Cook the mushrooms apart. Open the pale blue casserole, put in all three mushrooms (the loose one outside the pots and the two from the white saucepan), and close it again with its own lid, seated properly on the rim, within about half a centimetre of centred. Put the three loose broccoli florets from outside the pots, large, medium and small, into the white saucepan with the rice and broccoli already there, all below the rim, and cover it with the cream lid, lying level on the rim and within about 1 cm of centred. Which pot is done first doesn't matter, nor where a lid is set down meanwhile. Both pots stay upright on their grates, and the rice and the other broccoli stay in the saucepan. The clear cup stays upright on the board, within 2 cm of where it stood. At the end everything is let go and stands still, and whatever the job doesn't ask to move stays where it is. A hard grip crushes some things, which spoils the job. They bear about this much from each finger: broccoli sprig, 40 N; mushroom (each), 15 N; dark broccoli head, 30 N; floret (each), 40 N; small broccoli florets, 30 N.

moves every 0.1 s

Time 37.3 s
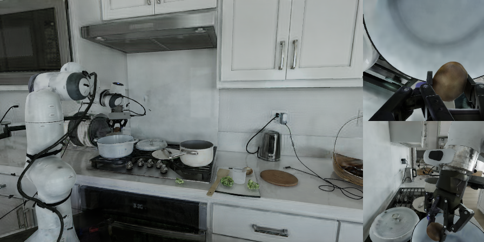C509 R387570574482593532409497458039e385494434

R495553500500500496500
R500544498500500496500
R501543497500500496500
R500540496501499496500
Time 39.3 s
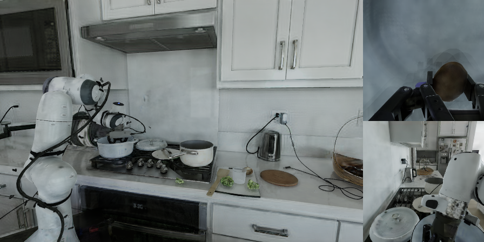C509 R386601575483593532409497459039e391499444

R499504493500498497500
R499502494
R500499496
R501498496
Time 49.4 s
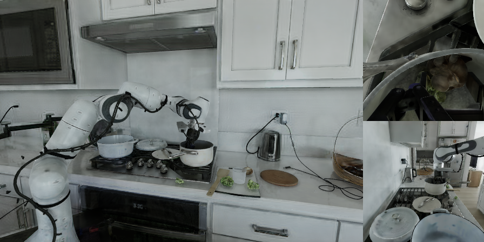C509 R507596518471595506488490599055e429517445

R494507505504501500500
R495504505504501499500
R496502505504501499500
R496499505504500499500
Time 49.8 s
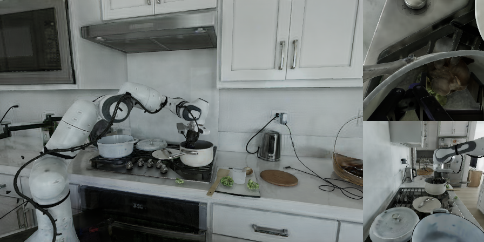C509 R507598518471595506488490599054e429517445

R496498504504500499500
R496498504504500499500
R496498504504501499500
R496498502504501500500
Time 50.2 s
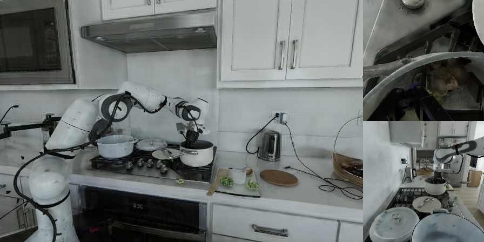C509 R507598519471595508488488599054e429516444

R497499501
R498500499
hold
hold
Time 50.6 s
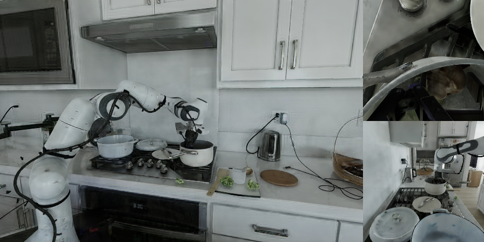C509 R506597519471595510489486598054e427514443

hold
hold
R501500502
R501500502
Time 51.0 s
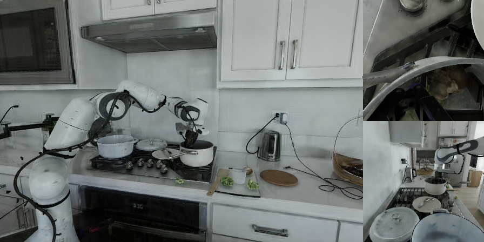C509 R506597519471595511489486598054e428514443

R501500502
R502500501
R502500501
R502500501
R503500501
R504500501
R504500501499500500489
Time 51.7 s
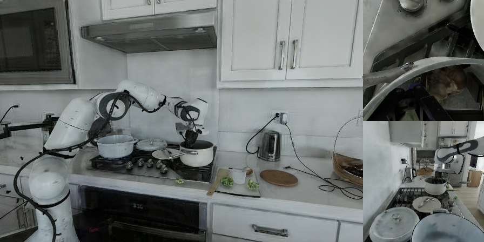C509 R506597519471595511489486598053e428514443

R504501501499500500489
R503501501499500500492
R503502501
R503502501
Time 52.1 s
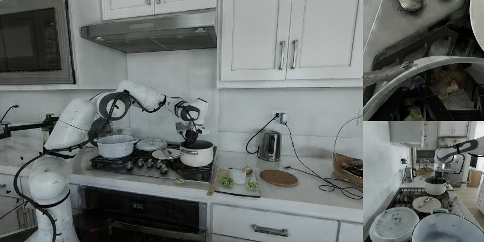C509 R506597519471595511489485598043e428514443

R502502501
R502502500
hold
hold
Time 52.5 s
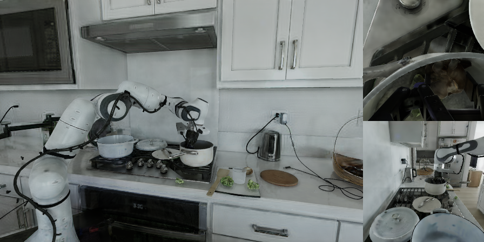C509 R507597520471595511489485598043e428515443

R499501498
R500496498
R500491497
R501486497
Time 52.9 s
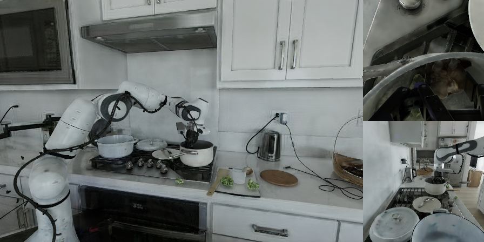C509 R507597520471595511488485598043e429515444

R502482497
R502485497
R502490496
R501495496
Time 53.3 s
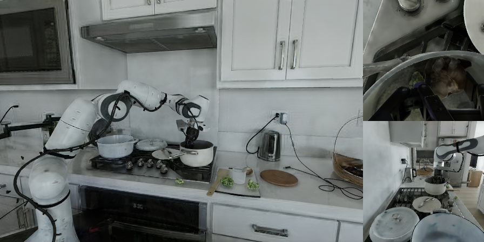C509 R507593520471595511488485598043e429515444

R501498496
R501498496
R501498496
R501498496
R500498497
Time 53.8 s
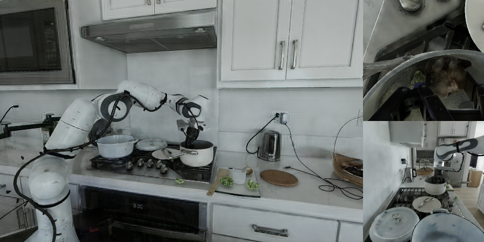C509 R507593519471595510489486598043e429515444

R500498498
R499498499
hold
hold
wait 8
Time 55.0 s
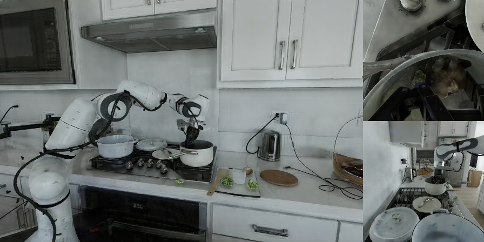C509 R507592519471595510489486598043e429515443

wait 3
R506478497
R512456495
R518434493501500496500
R523424493502501492500
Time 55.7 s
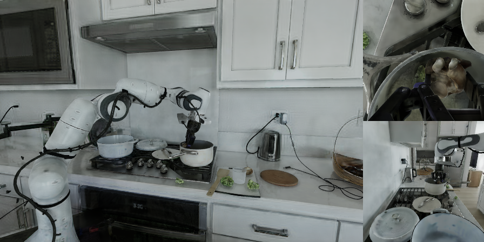C509 R509580517473596510488487598043e428515443

R515430496502498489500
R504440500502495487500
R486464507502487490500
R471483514502479493500
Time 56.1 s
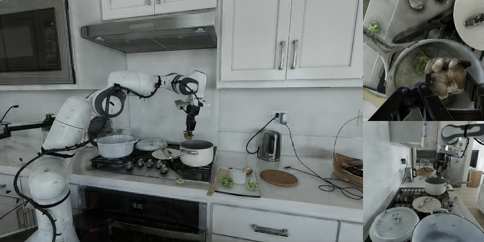C509 R510561516483598511482486597043e424511441

R460499517501474495500
R456507518501472495500
R456509518502471495500
R456508517503470495500
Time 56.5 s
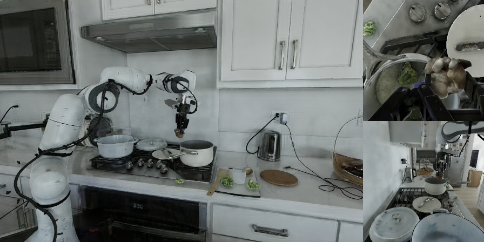C509 R497561522483598506457487589043e417506440

R457507516503470495500
R457506515503470495500
R457505515503471494500
R457505516503471494500
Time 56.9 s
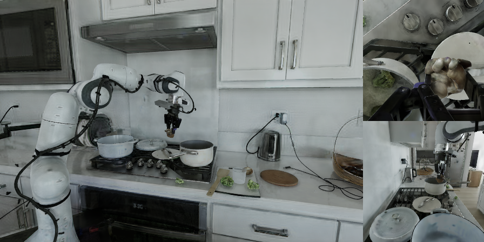C509 R483562526484599503433487573043e410502438

R457505516504471494500
R458505516504470495500
R458506516504470495500
R459505517504470495500
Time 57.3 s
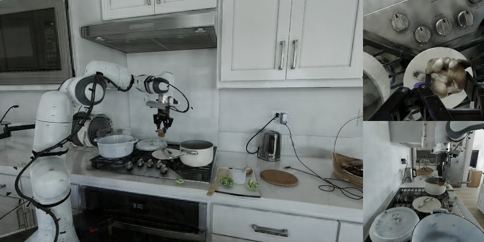C509 R469563531487599500415488551043e404499436

R459505518504471494500
R459505518504471494500
R459505518504471494500
R459504518504470495500
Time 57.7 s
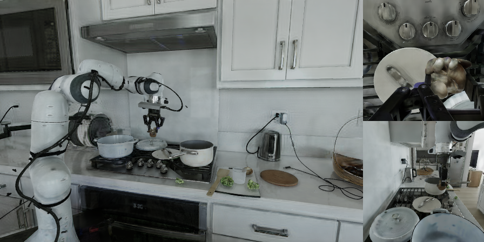C509 R456563535490599498405491529043e399497435

R460504518504470495500
R461504519504470495500
R461504520504470495500
R460504520504470495500
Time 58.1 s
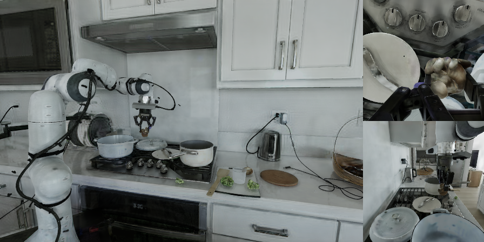C509 R443564539493600497400493500043e394495434

R460503521504471495500
R460503521504471496500
R460502521504473496500
R459502521504476497500
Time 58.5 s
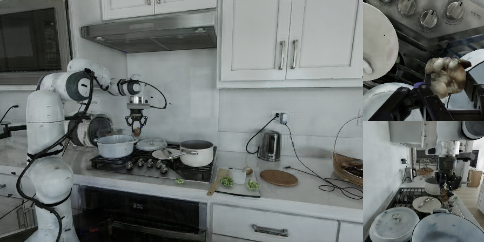C509 R427565545498600496405497470043e390495434

R469502518504482497500
R469501518504488498500
R467501518504493498500
R462501519504495499500
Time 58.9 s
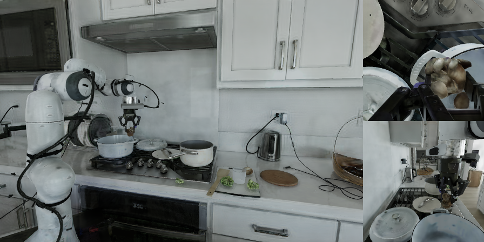C509 R418565548499600496408498460043e388495434

R469500517504497499500
R467504518504499499500
R465507519504500499500
R461510520503500499500
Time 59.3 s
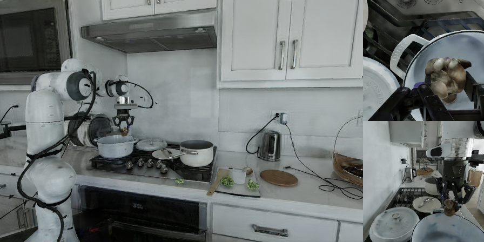C509 R405566551500600497409498458043e386495434

R470509518503499499500
R481521516503499500500
R492534515504500500500
R497546514503500501500
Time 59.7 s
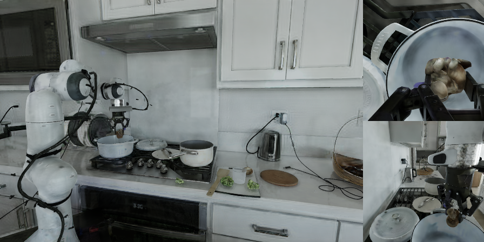C509 R398571552501600497409499458043e385495435

R498540513
R498541513
R498539513503500500500
R498538512504500500500
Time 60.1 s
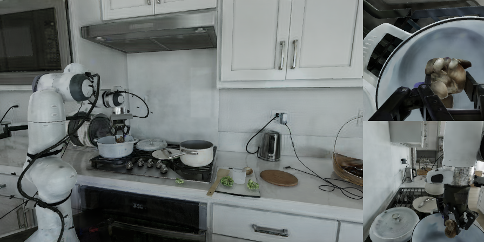C509 R399583552500600496409499458043e386495437

R498535512504500500500
R497527511503500500500
R498522512503500500500
R498518512503500501500
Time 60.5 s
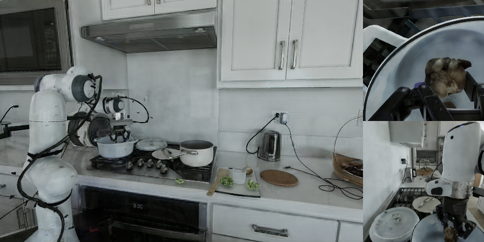C509 R398591552501600496409499458043e387496438

R498516513504500501500
R498515513504500501500
R498514512503500500500
R498513512503500500500
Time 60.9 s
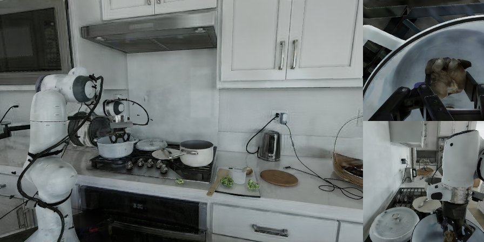C509 R398595552501600497409499458043e388496439

R498513512503500500500
R498512513503500501500
R498509512503500501500
R498506513503500501500
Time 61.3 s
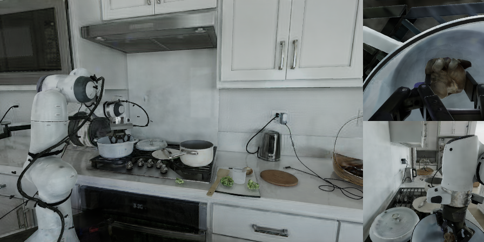C509 R398597552501600496409499458043e388496440

R498504513504500501500
R498504513504500501500
R498504512503500501500
R498504509
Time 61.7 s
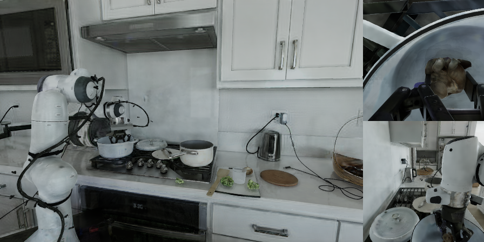C509 R398598554500600498409500458043e389497440

R498503507
R499501505
R499500504
R499500503
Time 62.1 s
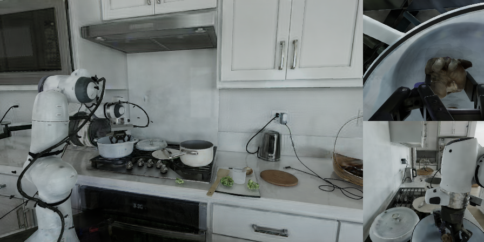C509 R398598555500600499409500458043e389497440

R499500502
hold
hold
hold
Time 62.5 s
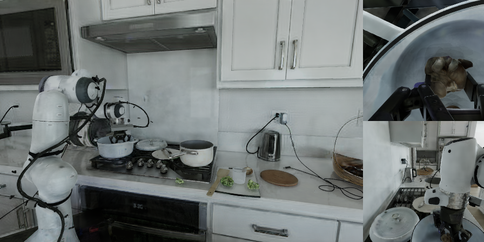C509 R398599555500600499409500458043e389497441

hold
R500499499500500500512
R500499499500500500512
R500499499500500500509
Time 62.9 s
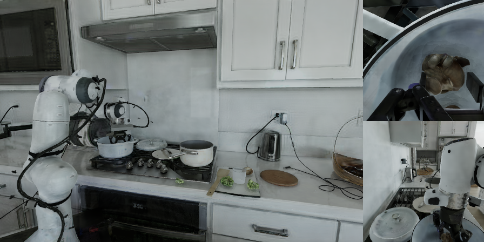C509 R398599555500600499409499458055e389497441

hold
R501499499
R501499499
R501499499
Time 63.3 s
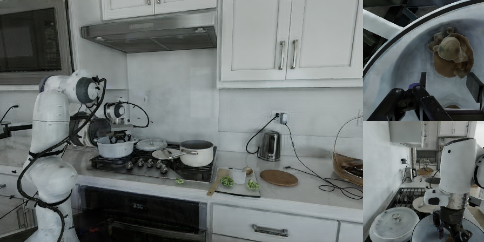C509 R398599556500600499409499458055e389497441

R501499499
R501499499
R501499499
R501482499
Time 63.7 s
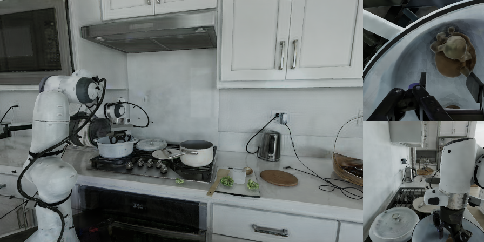C509 R398599555500600499409499458055e389497441

R500466499
R500451497
R499442495
R498439494
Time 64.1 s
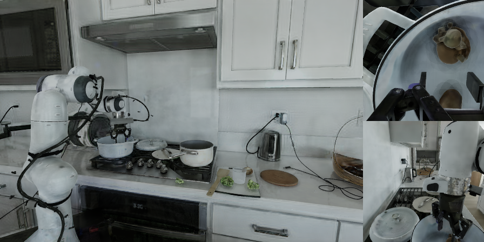C509 R399586557501600500409501459055e388496439

R497440493
R496459494
R496477494
R496493495498498502500
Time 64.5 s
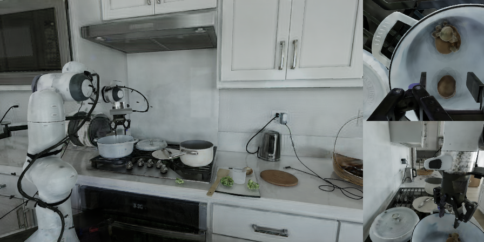C509 R399573556502600501408502460055e386495436

R496500495498498502500
R496501495498498502500
R497501496499498502500
R497501497
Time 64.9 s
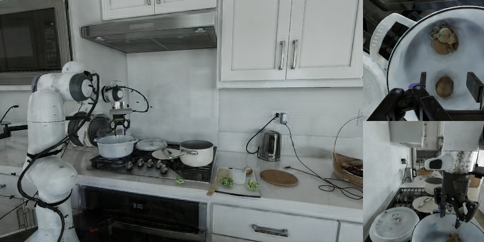C509 R398573556501600500409501459055e386495436

R498500498
hold
hold
hold
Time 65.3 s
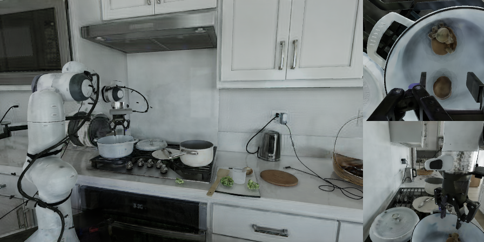C509 R398573555500600500409500458055e386495436

hold
R511499491502507498492
R521499484505515497492
R529499476507522495494
R533498472510526494500
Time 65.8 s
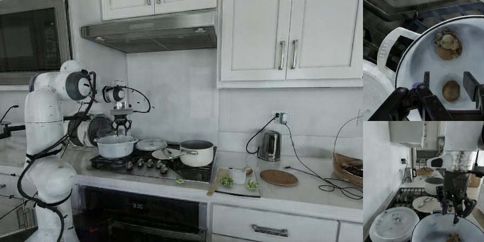C509 R403573552501600502405502470047e385494432

R533498469511527493500
R532498468511528493500
R532499467511528492500
R532499468511528492500
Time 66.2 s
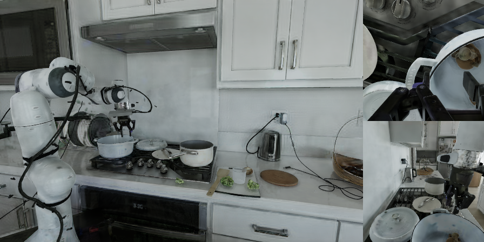C509 R412572546507599508401508492047e380492424

R532500469511528492500
R532500469511528492500
R533501469511528492500
R534502470511528492500
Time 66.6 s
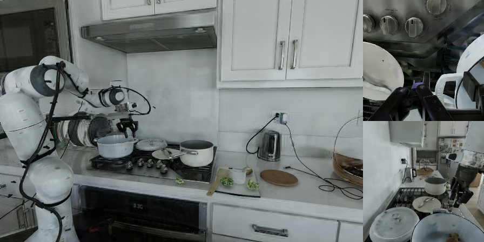C509 R421572538514598513403512520047e374492415

R535503470511527491500
R536504470510527490500
R537505469510527490500
R537506469510527490500
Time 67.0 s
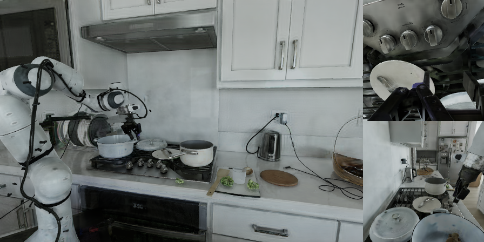C509 R432574529524596517414513550047e368492409

R536508469510527490500
R536509470510527490500
R535511470510527490500
R534512471509526490500
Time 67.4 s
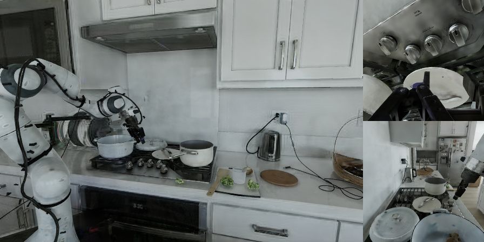C509 R441577521533593517429512570047e364493407

R534513471509526490500
R533514472509526490500
R533514473509526490500
R533515473509526490500
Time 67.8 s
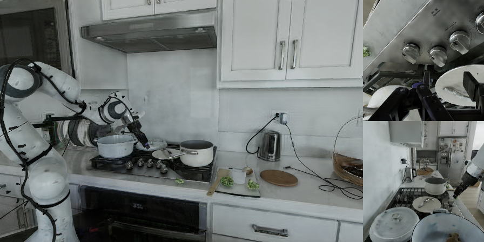C509 R451581513542590513451510587047e359494408

R533514473509526490500
R533514473510525490500
R533514474510525490500
R533514474509525490500
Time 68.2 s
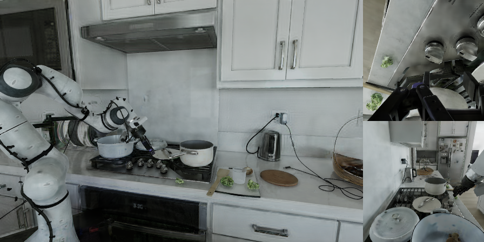C509 R462587503551586507480504598047e357495413

R532514474509525490500
R532514475509525491500
R532514476509524491500
R532514477509524491500
